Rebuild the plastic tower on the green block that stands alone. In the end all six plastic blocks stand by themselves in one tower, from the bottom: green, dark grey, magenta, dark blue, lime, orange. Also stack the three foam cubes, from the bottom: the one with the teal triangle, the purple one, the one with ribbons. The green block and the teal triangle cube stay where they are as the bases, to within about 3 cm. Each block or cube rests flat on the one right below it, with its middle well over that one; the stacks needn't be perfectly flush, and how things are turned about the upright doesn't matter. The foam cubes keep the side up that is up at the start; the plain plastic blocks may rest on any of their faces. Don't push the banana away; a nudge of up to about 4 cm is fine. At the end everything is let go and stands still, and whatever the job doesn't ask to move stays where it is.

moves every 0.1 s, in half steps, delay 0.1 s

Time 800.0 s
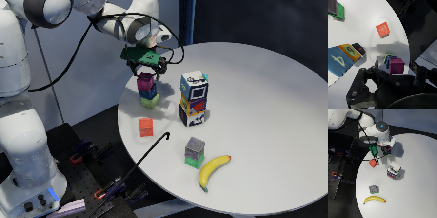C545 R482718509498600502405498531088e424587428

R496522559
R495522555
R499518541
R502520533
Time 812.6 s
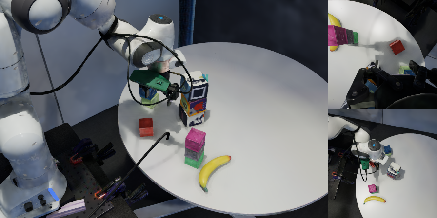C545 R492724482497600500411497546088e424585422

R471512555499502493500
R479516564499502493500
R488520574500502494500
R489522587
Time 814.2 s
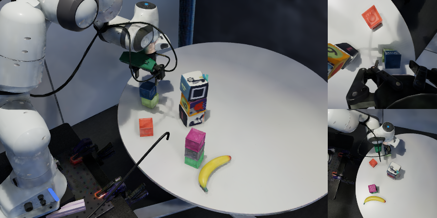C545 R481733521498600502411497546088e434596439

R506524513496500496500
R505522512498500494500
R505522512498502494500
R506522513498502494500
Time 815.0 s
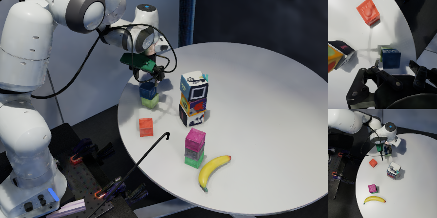C545 R481738524497600500412497547088e437599443

R508506503499500493500
R508504501499500493500
R508504501500502494500
R505504503
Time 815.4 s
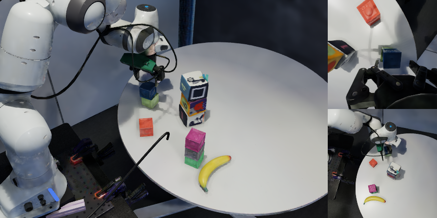C545 R481738524498600500411499546088e437600443

R504504502
R500504500
hold
hold
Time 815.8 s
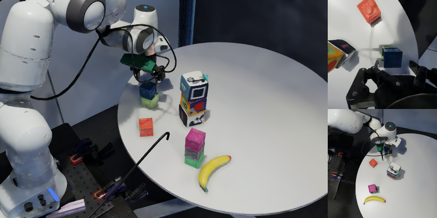C545 R482739525500600500412500547088e437600444

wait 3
R497512497
R496524496500498500500
R496538496
R497546497
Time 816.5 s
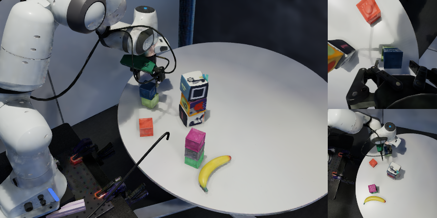C545 R482741525500600501412500547088e438601445

R499544499
R500540500
R501524501
R503512503
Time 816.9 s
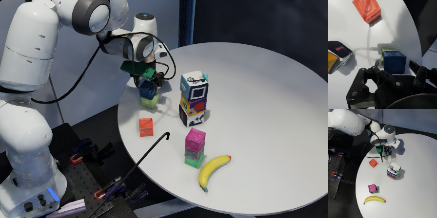C545 R481747524500600500411500546088e439603447

R501502504
R502498506
R502498506499498499460
R503500503499498499460
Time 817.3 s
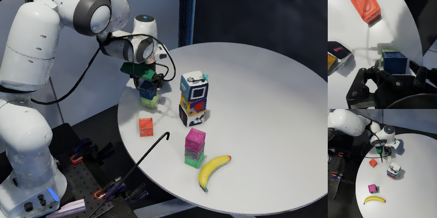C545 R481748524500600500411500546087e440604447

R503500503500500500460
R500502500499500501460
R501500499499500501460
R501498499499500501460
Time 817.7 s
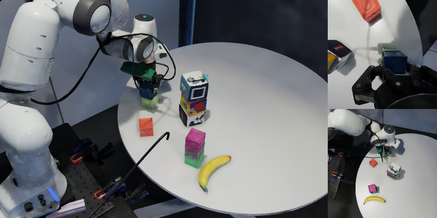C545 R482748524501600501411500546053e440604447

R499496499499500501460
R499494499499500501460
R491482487499500501460
R485472474
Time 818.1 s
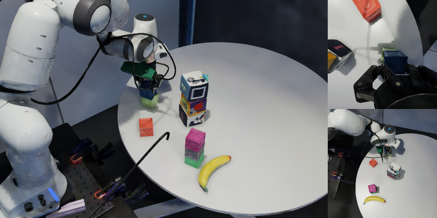C545 R482748525501600501411500546048e439604447

R479456449
R473442425
R476434401
R478432388
R481436388
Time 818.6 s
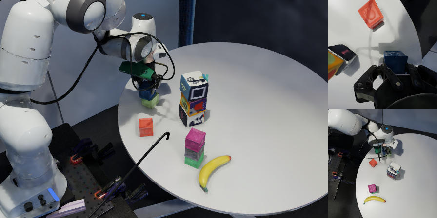C545 R481743518502600500412502547048e437599443

R485442390
R490446392
R494448391
R491456414
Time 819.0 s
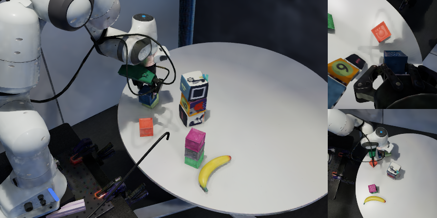C545 R483737504501600499412502547048e432592434

R497456415
R501454416
R507450408
R505456421
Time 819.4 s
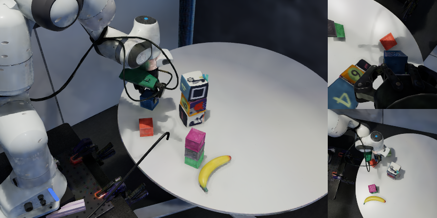C545 R485732493501600499412501547048e428588428

R509452420
R515448420
R521444415
R516452430
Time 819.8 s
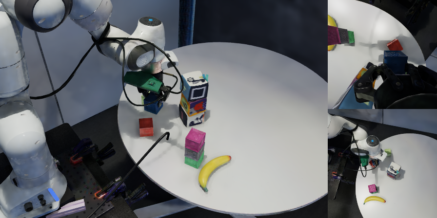C545 R490727483501600499412501547048e424585423

R520452432
R525450435
R533448431
R526456445
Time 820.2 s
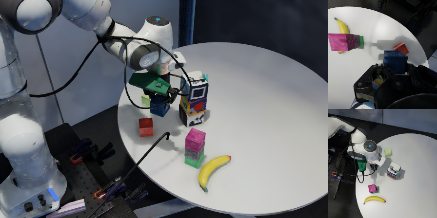C545 R496722474502600499412502547048e420584419

R534458445
R541462447
R553462442
R541470453504498504490
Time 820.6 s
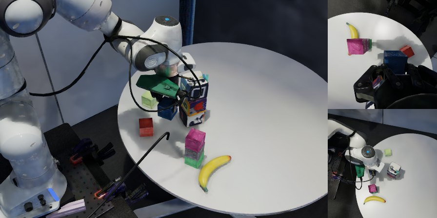C545 R503717466502600499412502547048e419583416

R545478452504498504490
R547488450504496504490
R556496445504496504490
R545500457502496506490
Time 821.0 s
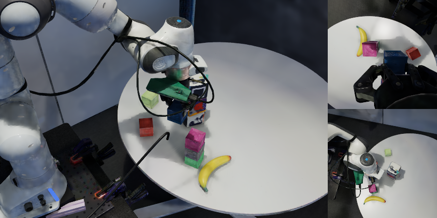C545 R511714457503600499412503547048e421583414

R545510457502496506490
R540516464502496506490
R539518466504496504490
R537518470504496504490
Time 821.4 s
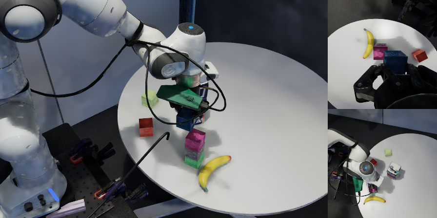C545 R518715450502600498412503547048e425584414

R528512478504496504490
R522514486505496503490
R516516491505496503490
R513516494505498503490
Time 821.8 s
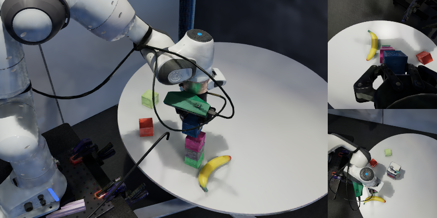C545 R522717446501600498412502547048e429586415

R513516494506498500490
R514516495506498500490
R514516495506496500490
R514514495506496500490
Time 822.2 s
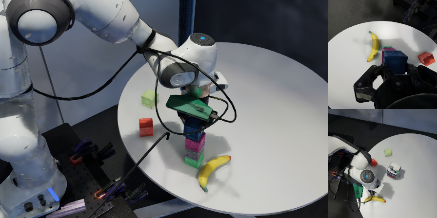C545 R524719444500600497412501548048e431586415

R511510498506496500490
R508506501507496499490
R507502502507498499490
R505500503507498499490
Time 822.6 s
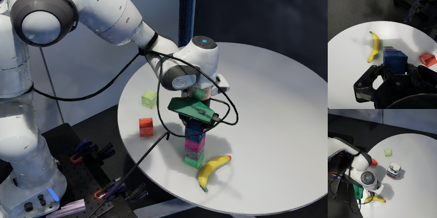C545 R525721444500600497412501547048e432587415

R505500503506498500490
R504500504506498500490
R503500503
hold
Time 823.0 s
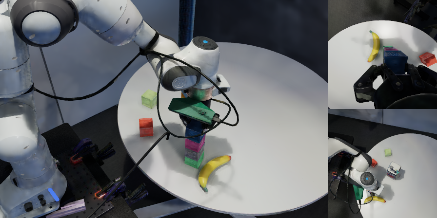C545 R525721444500600499412501547048e433587415

hold
R500502503
hold
hold
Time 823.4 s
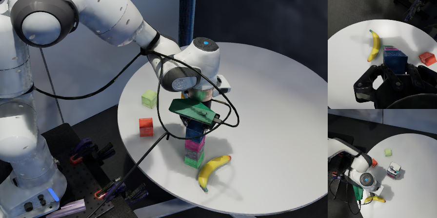C545 R525721444500600500411500547048e433587415

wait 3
R503504503
R505508509
R505508509500500500540
R504506507500500500540
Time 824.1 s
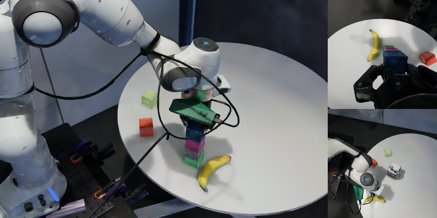C545 R526721444500600500411500546048e433587415

R501502504500500500540
R501498501500500500533
R497478500500500500524
R493458498500500500515
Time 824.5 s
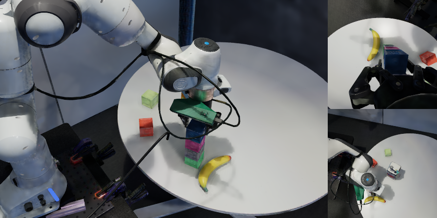C545 R526722445500600500411500546077e434588415

R480432504500500500506
R465410512
R447414534500502503500
R434426553
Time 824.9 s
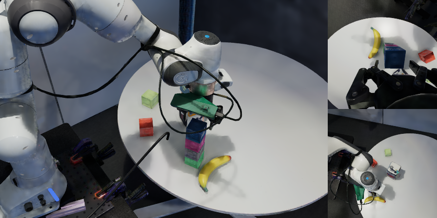C545 R527715447501600501411501545088e430586415

R427444562497506503500
R418468567497506503500
R415486567497508503500
R414494563497508503500
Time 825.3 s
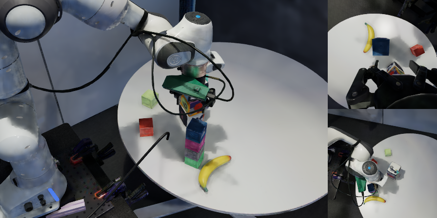C545 R520707458501600502411500546088e424584414

R432496538497506503500
R433504536497506503500
R431512537497508500500
R422518548497508500500
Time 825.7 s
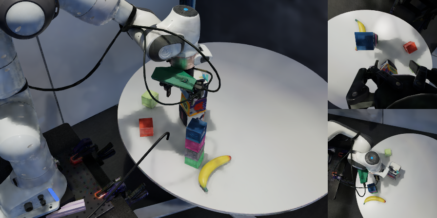C545 R512708467500600501411499547088e421583416

R437514537499506499500
R437520537499506499500
R438528536499508499500
R434538543499508499500
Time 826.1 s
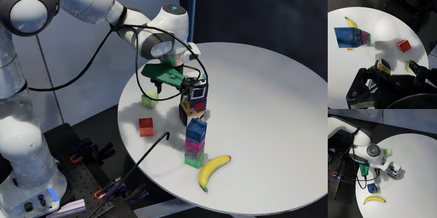C545 R504712474499600501412499548088e420583417

R446530532499506499500
R450538537499506499500
R454546541499506499500
R450554549499508499500
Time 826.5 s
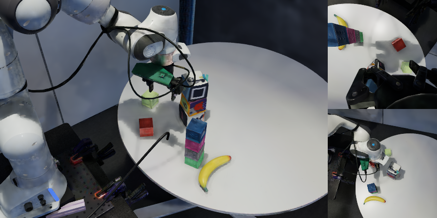C545 R496716481499600501413499549088e420584419

R461546537496506498500
R463548543496506498500
R470548548496504498500
R471552558496504496500
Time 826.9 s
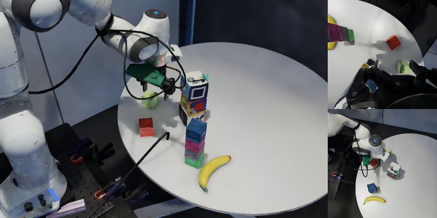C545 R490723489499600502414498551088e424586423

R480542547495504497500
R484544554495504497500
R488544562496504498500
R490550573497504497500
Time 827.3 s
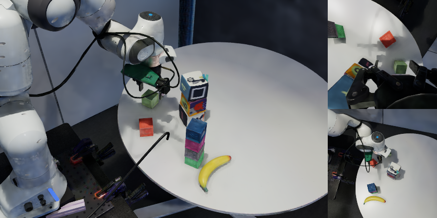C545 R486730497499600502415498552088e428588428

R494540556
R495544561496504498500
R498548564495504497500
R498552574496504496500
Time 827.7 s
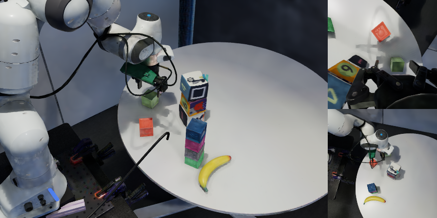C545 R484735506498600502415498553088e433593434

R499542557496504496500
R501546552496504496500
R506544546495504497500
R509542543495504494500
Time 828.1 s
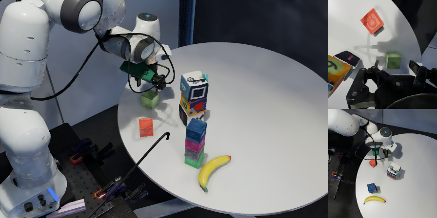C545 R483741516498600502416497554088e437598440

R509540537495502494500
R508532527495502494500
R507528517495502494500
R509526510495502494500
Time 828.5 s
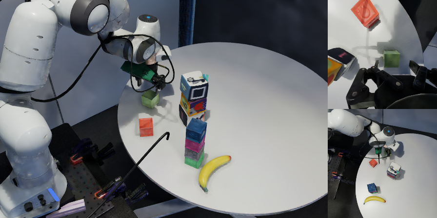C545 R483746522498600502416497555088e440602445

R509524508495502494500
R508522506495502494500
R507522505495500494500
R507522505495500494500
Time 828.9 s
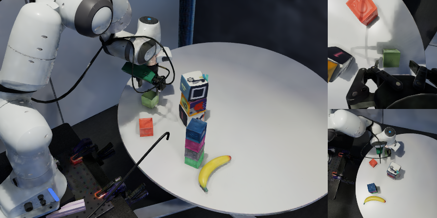C545 R483749524498600502417497555088e441605447

R505522503495500494500
R506516500495500494500
R504510499495500494500
R504506496495502494500
